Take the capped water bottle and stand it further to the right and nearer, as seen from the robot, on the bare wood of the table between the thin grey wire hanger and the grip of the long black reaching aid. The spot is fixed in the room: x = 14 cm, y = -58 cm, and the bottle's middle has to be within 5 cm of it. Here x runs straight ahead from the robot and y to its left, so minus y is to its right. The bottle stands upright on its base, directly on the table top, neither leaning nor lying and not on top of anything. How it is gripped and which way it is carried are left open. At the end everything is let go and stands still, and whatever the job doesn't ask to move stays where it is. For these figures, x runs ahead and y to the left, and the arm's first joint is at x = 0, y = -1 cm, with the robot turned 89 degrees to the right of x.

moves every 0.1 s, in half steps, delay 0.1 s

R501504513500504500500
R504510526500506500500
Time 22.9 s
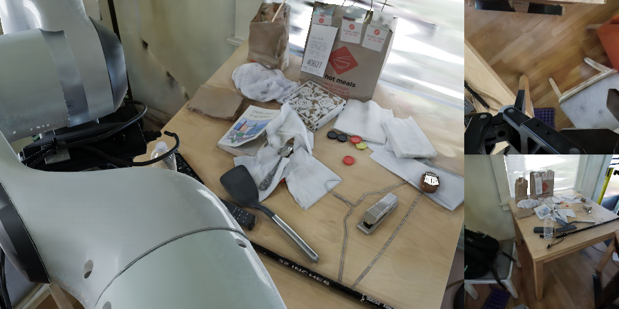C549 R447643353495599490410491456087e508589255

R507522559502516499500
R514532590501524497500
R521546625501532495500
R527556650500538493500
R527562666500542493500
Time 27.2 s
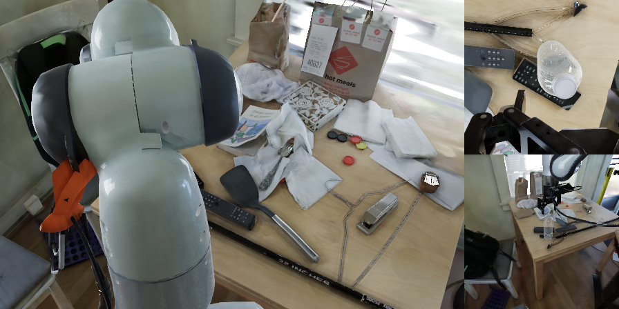C549 R460710444500600499408500538087e477585342

R495520491
R495510491503500501460
R495506491503500501460
R497504490503500501460
R497504490503500501460
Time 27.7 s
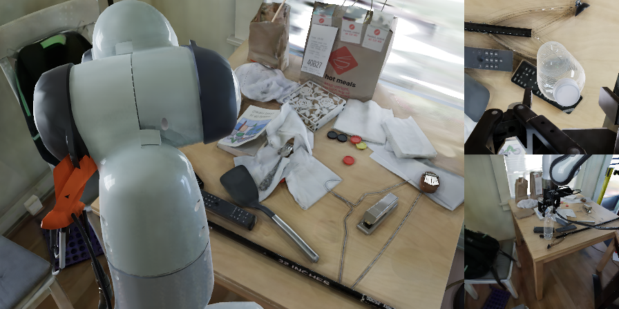C549 R460713444500600499408500538069e476586344

R498504489501500502460
R498504489500500500460
R497502490500500500460
R498498492501500502465
R499498494500500500472
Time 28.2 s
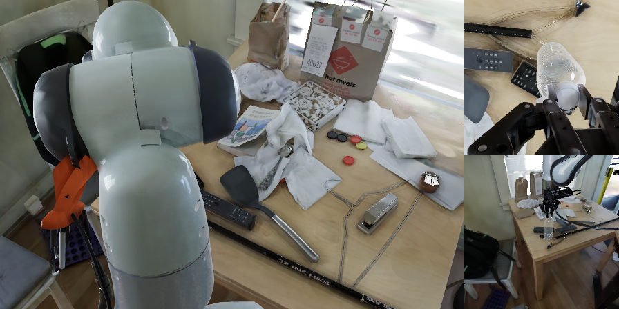C549 R459714444500600499407500538028e476586344

R500498493500500500472
R499498494500500500472
R499498494
R500498496
R500498496
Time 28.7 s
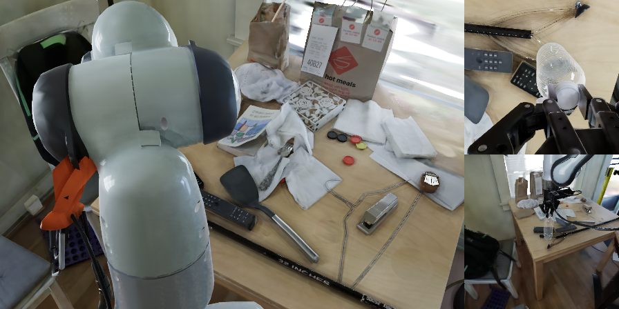C549 R459714443500600500407500538028e476586343

hold
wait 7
R501486502
R501474502
R503444501
R505418497
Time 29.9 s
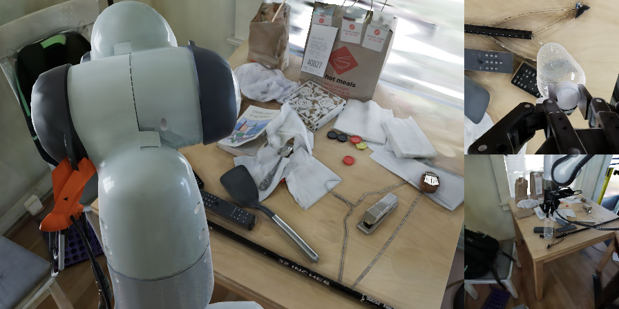C549 R459713443500600500407500538028e477585342

R541406483
R573402470
R618424452
R649450437
R666474426
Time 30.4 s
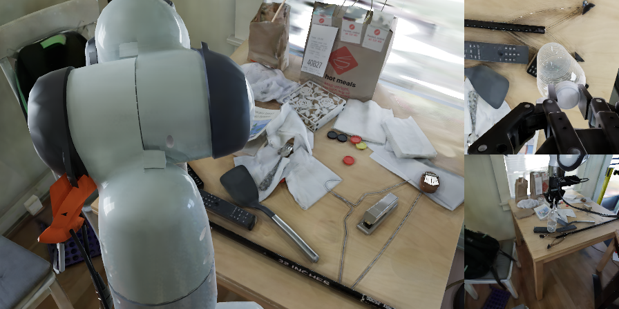C549 R467700441500600501408500540028e480580334

R670488422
R666494424
R662494428500494500490
R661494434502494499490
R663492437503494498490
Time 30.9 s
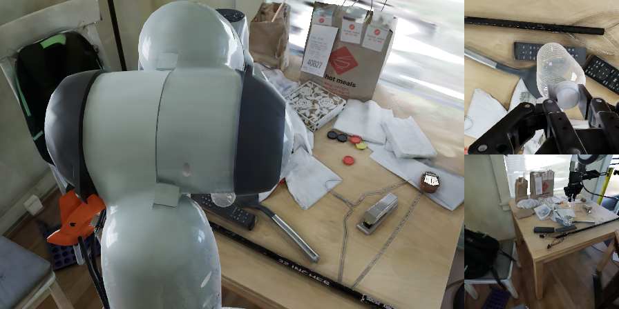C549 R499698428499600498409500541028e487576324

R664492439505492497490
R665494441505492497490
R666494443503492498490
R667494444503494498490
R668494446503494498490
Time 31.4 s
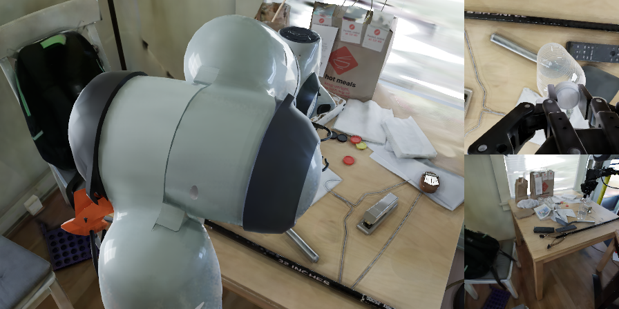C549 R532698413498600498409499541028e494574317

R669494448503494498490
R671494451502494496490
R674496456502494496490
R679498460502494496490
R681504464501494497490
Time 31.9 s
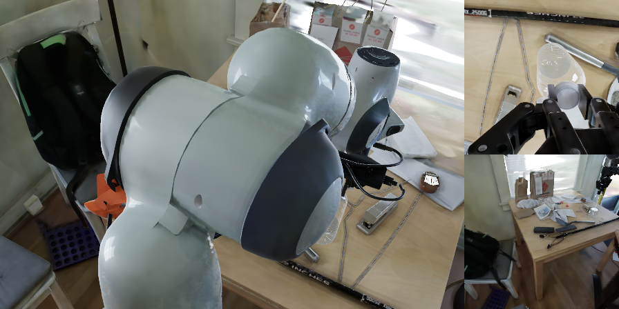C549 R562698399499600499408499540028e498575316

R676514467
R668522469
R644532479
R625538486
R595536499
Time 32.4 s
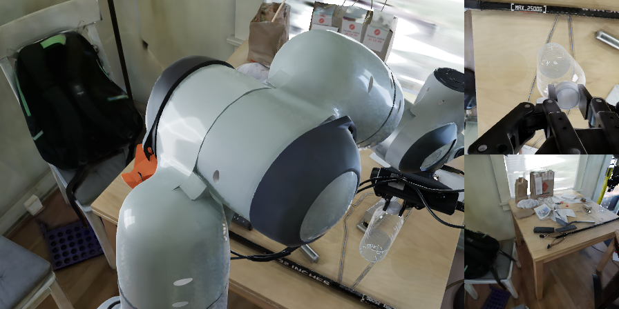C549 R589700388500600500408500540028e505578323

R576532506
R555520514
R539510519
R530504519
R526500520
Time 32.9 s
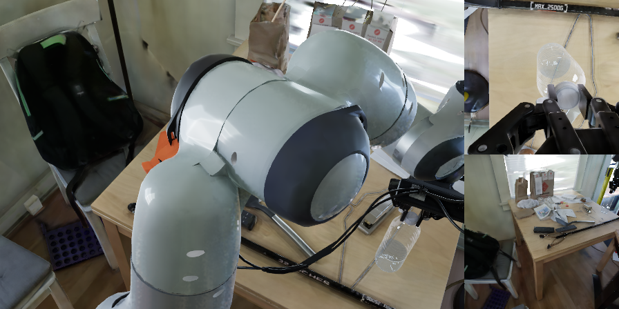C549 R597705386500600498408500540028e509581330

R525500518
R522500517
R520502514
R512504509
R505504504
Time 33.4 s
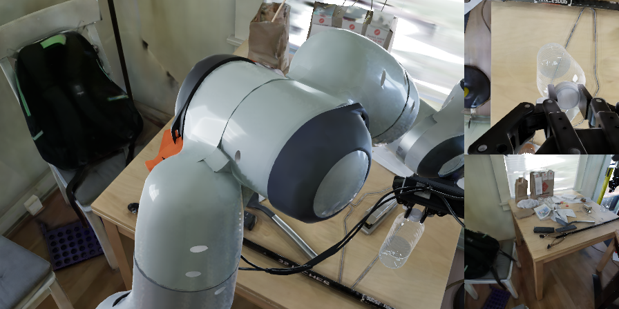C549 R600704387500600500408501538028e510582331

hold
R496498500
R495496499
R496496498
R496496498
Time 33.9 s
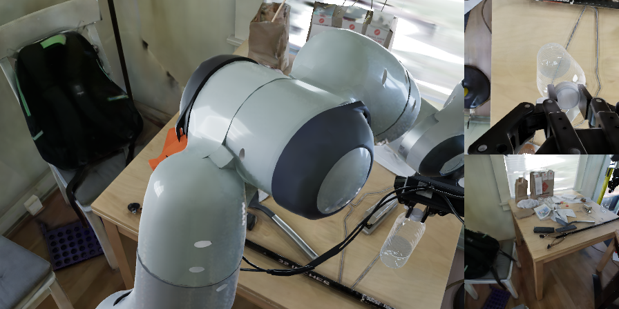C549 R601705388500600499407500538028e511583333

R496496498
R496496498
R496496498
R497496499
R497496499
R497496499
R496496498
R496498498
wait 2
R498502497
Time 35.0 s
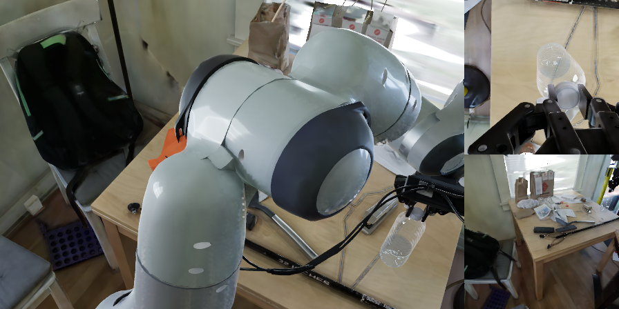C549 R600704388500600499407500538028e511583332

R498502497
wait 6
R511508496
R523516491
R535534488
R544550488
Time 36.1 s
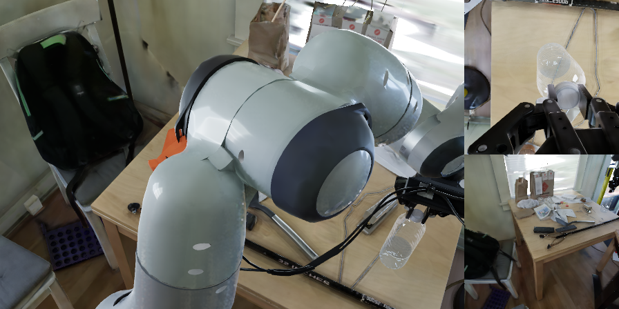C549 R601705387499600499408499538028e511583332

R541558494
R537560503
R531552512
R525542518
R523528519
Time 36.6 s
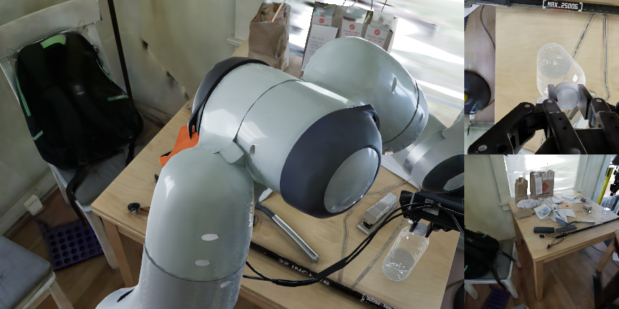C549 R603711383498600499408498539028e514585334

R525520518
R524514516
R524512516
R523512514
R523514514
R519514512
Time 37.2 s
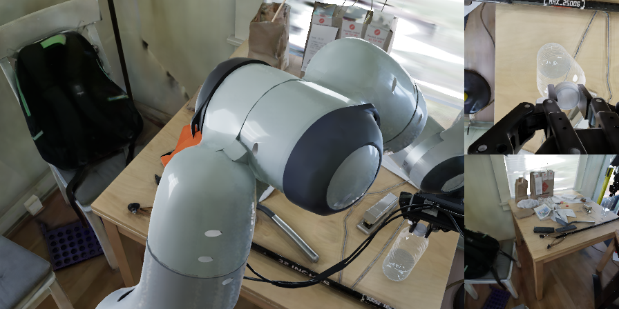C549 R604713384499600499408499538028e514586336

R514512508
R508508505
R504502502
hold
R498502497
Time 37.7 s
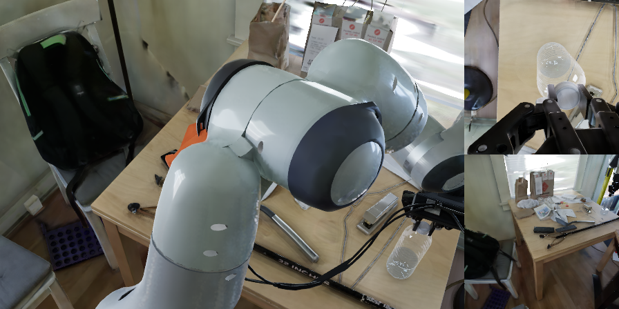C549 R607714386500600500407500538028e516588338

R497502495
R495502496
R496502498
R496502498
R496502498
R496502498
R496502498
R496502498
R496502498
R495502496
R496502498
R496502498
R496502498
R496502498501500502524
R496502498501500502524
R496502498501500502524
R499498498500500500517
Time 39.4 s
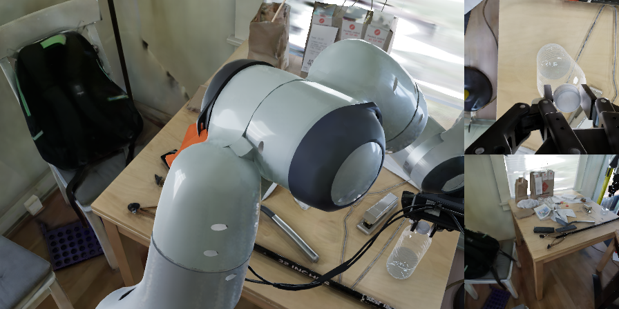C549 R606715385500600499407500538040e516588338

R503492505502500499508
R502490508
R502490508
R504490507
R503490505
R502492503
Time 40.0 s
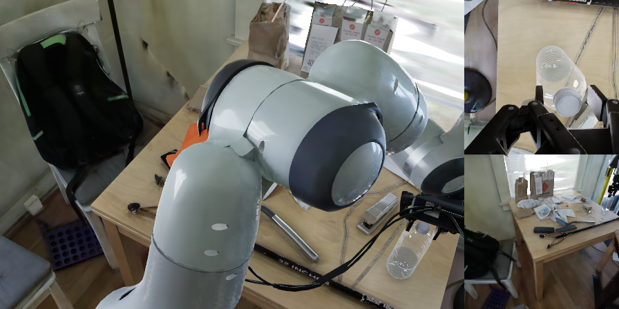C549 R606716385499600499407500538052e516588338

R499494503
hold
R497484499500500500535
R497472499500500500535
R497440499500500500532
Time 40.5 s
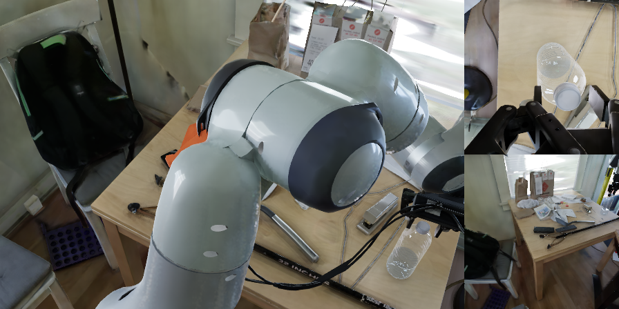C549 R607714386500600500407500538055e516588337

R497414495498500501523
R494400490497500502513
R493396485494500501500
R492416484492502502500
R490440483489504502500
